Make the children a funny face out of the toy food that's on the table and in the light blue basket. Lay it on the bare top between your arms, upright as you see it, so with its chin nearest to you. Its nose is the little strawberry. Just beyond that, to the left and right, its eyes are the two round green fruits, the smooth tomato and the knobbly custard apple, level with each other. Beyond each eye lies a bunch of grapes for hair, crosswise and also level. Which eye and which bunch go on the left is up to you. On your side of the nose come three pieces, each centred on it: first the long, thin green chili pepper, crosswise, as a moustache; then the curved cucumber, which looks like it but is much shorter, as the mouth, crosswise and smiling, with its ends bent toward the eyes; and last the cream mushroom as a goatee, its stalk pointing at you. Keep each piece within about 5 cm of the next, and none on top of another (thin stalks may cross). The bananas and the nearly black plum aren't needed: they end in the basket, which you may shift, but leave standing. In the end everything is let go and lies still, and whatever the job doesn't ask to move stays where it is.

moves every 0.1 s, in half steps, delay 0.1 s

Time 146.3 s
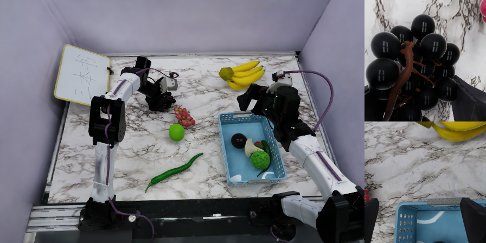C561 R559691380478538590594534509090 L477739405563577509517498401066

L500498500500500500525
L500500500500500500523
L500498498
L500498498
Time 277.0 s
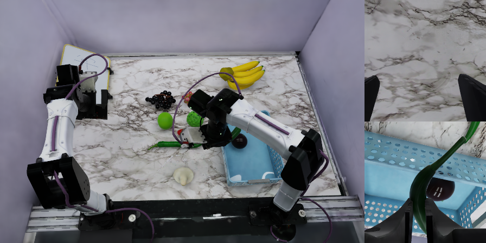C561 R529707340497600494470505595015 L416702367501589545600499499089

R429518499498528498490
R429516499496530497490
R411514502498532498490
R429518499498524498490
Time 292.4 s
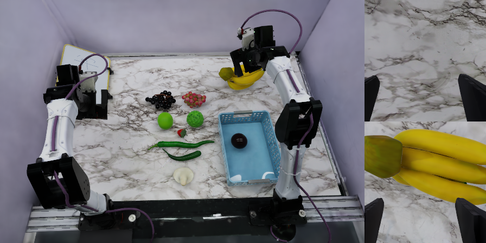C561 R561705426479575563590490542079 L416702367501589545600499499089

R438486507529430498500
R439484505528430500500
R439486503528430502500
R441484501530430505500
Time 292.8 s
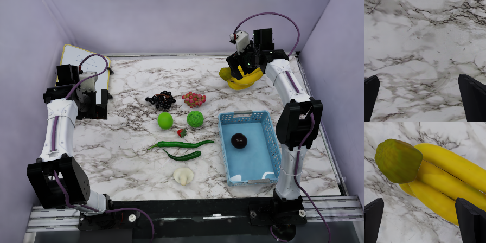C561 R555705427462569561573482566079 L416702367501589545600499499089

R443486499530432505500
R444490497527432506500
R444490497527432508500
R448496498526432512500
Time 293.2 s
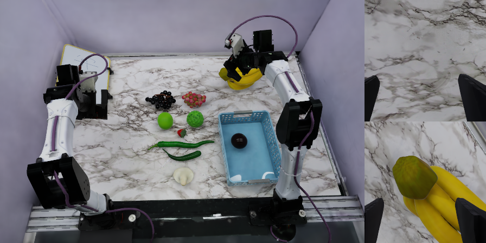C561 R548704427446563556553474581079 L416702367501589545600499499089

R451506503524432514500
R459518506520442513500
R464530509512454512500
R470542499504466511500
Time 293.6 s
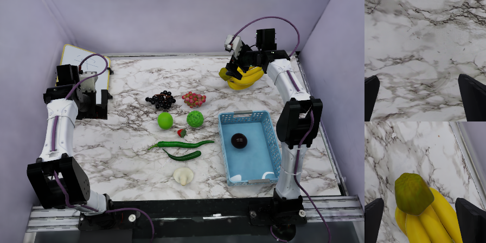C561 R545702429433556549536467587079 L416702367501589545600499499089

R472538500502472510500
R476536498500476510500
R480534501501478508500
R482532501501482508500
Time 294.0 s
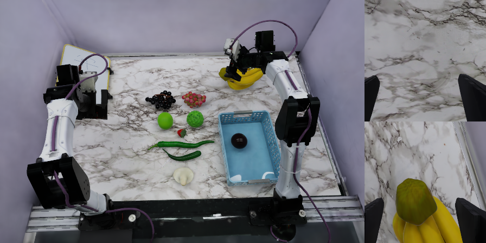C561 R544705429428554544529465589079 L416702367501589545600499499089

R484528500499484508500
R484524496499486508500
R484522496497488510500
R484522496497488510500
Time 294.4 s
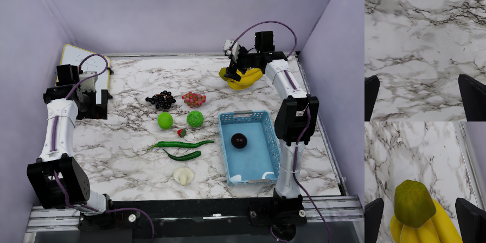C561 R543705430427553543526463589079 L416702367501589545600499499089

R486524496497488510500
R488522498497490508500
R490516498497492506500
R492504499
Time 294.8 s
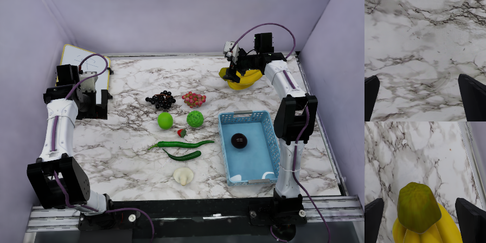C561 R542709429425552540524466591079 L416702367501589545600499499089

R494490499
R498486500
R498490500
R500494500
